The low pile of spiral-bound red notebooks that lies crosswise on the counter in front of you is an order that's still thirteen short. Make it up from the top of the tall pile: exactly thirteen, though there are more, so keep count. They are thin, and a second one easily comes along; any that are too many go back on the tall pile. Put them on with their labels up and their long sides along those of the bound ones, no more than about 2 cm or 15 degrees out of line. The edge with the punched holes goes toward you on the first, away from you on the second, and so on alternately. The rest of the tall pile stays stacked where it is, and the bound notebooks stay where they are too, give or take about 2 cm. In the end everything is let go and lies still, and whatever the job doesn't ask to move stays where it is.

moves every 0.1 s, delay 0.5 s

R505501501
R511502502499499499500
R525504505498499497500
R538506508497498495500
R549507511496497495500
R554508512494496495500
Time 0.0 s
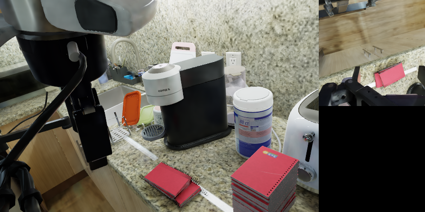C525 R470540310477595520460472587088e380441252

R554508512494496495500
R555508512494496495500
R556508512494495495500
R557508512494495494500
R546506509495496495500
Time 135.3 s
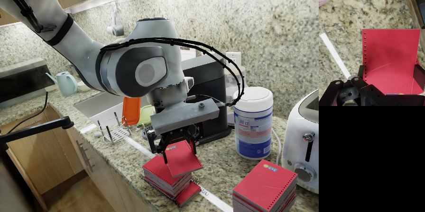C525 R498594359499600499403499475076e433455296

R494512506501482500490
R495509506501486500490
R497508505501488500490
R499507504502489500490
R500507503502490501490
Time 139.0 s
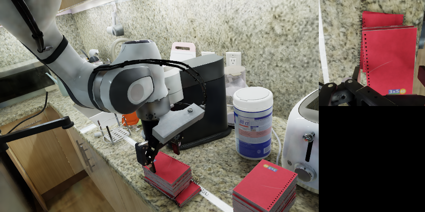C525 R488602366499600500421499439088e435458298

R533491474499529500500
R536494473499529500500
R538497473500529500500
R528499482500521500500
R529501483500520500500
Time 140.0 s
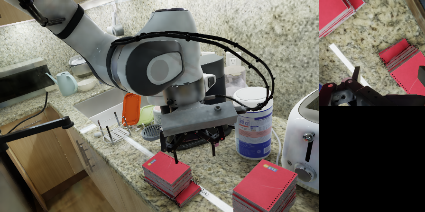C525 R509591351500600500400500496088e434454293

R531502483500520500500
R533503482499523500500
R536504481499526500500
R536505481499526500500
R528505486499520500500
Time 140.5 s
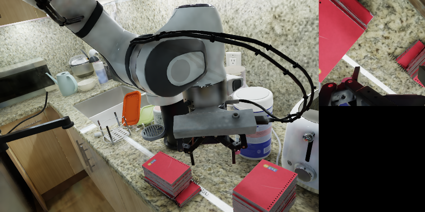C525 R518591345500600500402500518088e438457293

R524505489499519500500
R520505492500518501500
R518504493500518501500
R515504493499515500500
R513504493499514500500
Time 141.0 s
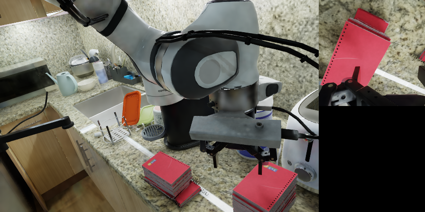C525 R530591338500600500410500543088e442460292

R511503494499514500500
R511503495499515500500
R511503495499515500500
R509502496499512500500
R508502496499513500500
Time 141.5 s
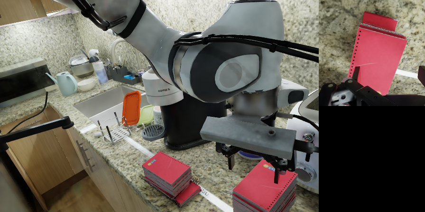C525 R538593334499600501421499561088e446464293

R507502497499514500500
R505502498499511500500
R504501499499507500500
R502501499499505500500
R502500500498504500500
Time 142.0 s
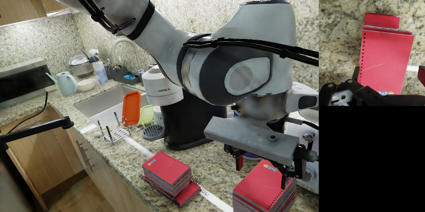C525 R541594332499600501430499572088e447465293

R502500499498503500500
R502500499498503499500
hold
hold
hold
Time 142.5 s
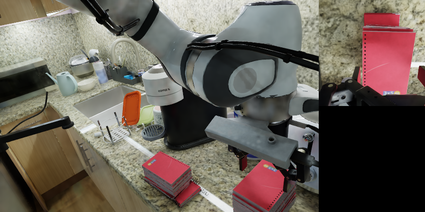C525 R542594331499600501436498577088e448466293

hold
hold
hold
hold
hold
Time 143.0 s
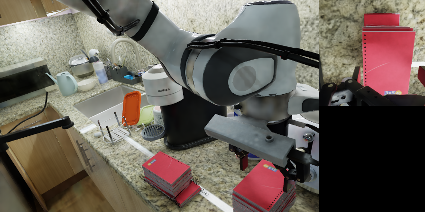C525 R542594331499600500438500579088e448466295

hold
R502503502
R504507503
R504509503
R503510503
R503508503
R502505503
R503503503
R502501503
R502501503
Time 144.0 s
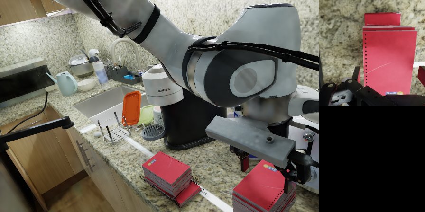C525 R542596331499600499438500579088e448467295

R502501502
R502501502
R501501502
hold
hold
R499500500501500500478
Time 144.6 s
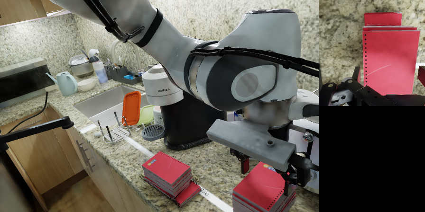C525 R543597331499600499438500579088e449468296

R500500499500501500478
R499500499500501501481
R499500499500500501490
R499498499500500501460
R499496499500500501460
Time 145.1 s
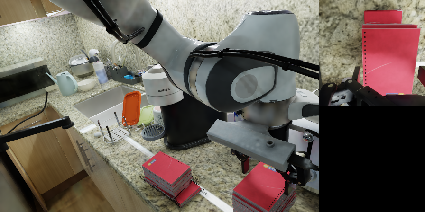C525 R543598332500600500438500579087e449469296

R497492500500505501460
R496488501500510501490
R488484505500518501490
R481481509500523501490
R470480514500526501490
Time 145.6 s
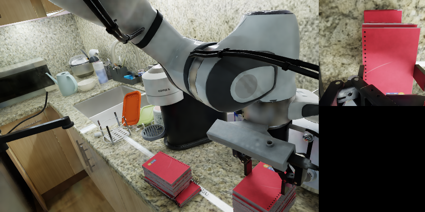C525 R543598332500600500438500579076e449469296

R459481516500528502490
R450485517500528502490
R446488517500527502490
R455490511500521501490
R456491510500520500490
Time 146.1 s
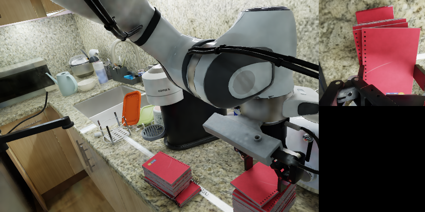C525 R543596334501600500450500587076e449468296

R456491511500521500490
R459492509500519500490
R456492512501519500490
R454492514501520500490
R457492511501519500490
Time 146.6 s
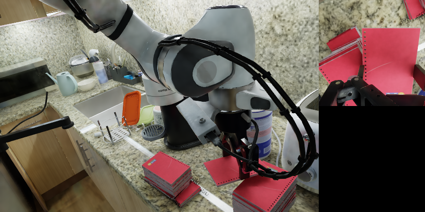C525 R531594343499600500481500598076e441463300

R455491513501520500490
R453491514501522500490
R458491510501519500490
R457494511501521500490
R456497512501523500490
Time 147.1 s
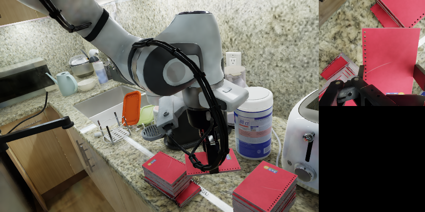C525 R517594351500600499507501600076e434459303

R464497507501519500490
R465502507500520500490
R468505506500521500490
R473504503501519500490
R476507503501519500490
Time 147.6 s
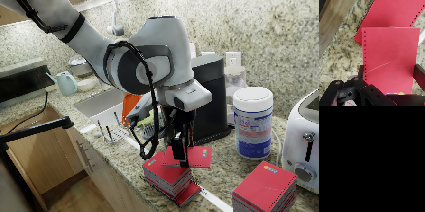C525 R504594359500600499532501595076e428457305

R481508501501518500490
R484509499500517500490
R488508498500514500490
R491509497500511500490
R494509497500510500490
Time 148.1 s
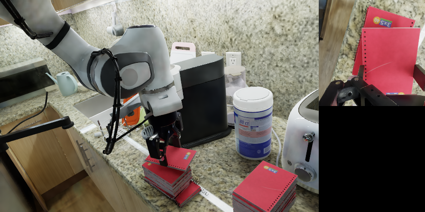C525 R493596365500600499554500584076e423456307

R495510496500509500490
R496510496500508500490
R496509496500506500490
R497508496500504500490
R497505497
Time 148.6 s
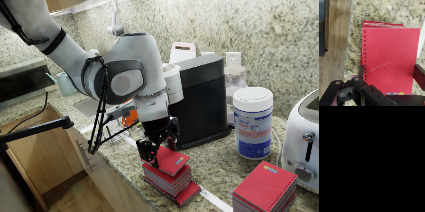C525 R489599366500600500567500574076e422456309

R497503497
R497501497
R497500498
R497499498
R497499498
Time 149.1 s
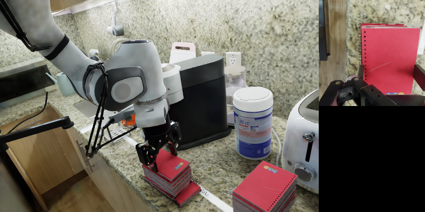C525 R488603366500600499573500568076e423458311

R497499497
R498500497
R498500497
R499499498
R499499499
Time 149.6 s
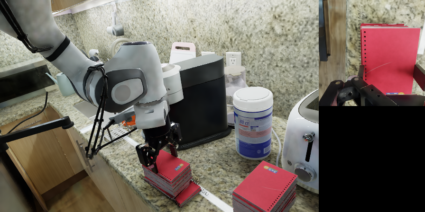C525 R488604366500600499573500568076e423458312

R500498499
R499498500
R499498500
R499498500
R499498500
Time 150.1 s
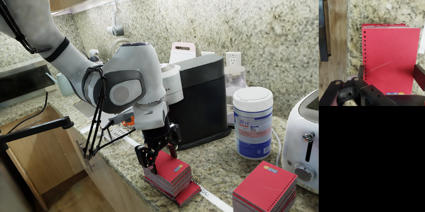C525 R488604365500600499574500567076e422458312

R499498500
R499498500
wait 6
R500497500500499501514
R500494500500500501512
R501487499500495501512
R502481498500490501507
R507476493500483501500
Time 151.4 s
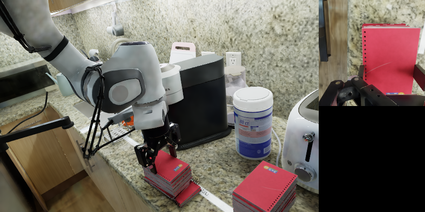C525 R487603365500600500574500567076e422458312

R512474488499477501500
R521476480498474501500
R528480475497472501500
R535488472497472501500
R540494472498472501500
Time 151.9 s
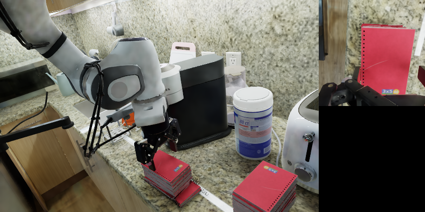C525 R488601366501600501571499570088e421457311

R531498481498480502500
R533500482497481502500
R536502483497479502500
R534503486497481501500
R540506483497481501500
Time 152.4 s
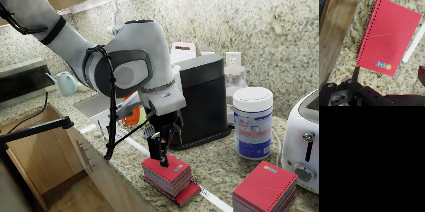C525 R496593360501600502542498591088e422454304

R543508481497480501500
R541508483497482501500
R544508482497480502500
R546508481497479502500
R541508484497481502500
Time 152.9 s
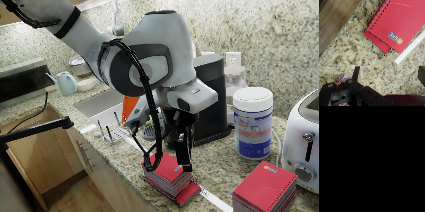C525 R507591352501600502518497598088e427454301

R544510482497480501500
R544511482497478501500
R537511485497482502500
R536512486497482502500
R533512488497482502500
